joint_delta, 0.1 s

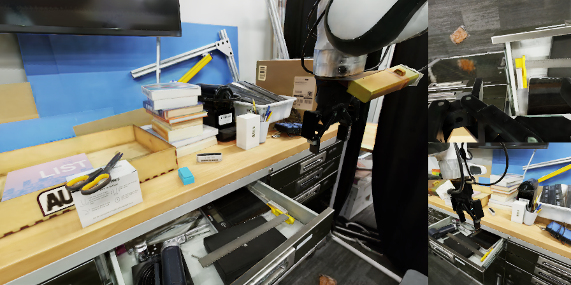R joints -9 -26 -4 -148 -13 126 2, 396 -123 130, 1 -15 -99, 13 98 -15, 88. Camera 164 342 331, 78 -50 -38, -55 -83 -3

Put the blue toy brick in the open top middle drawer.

R522576527559529511548500
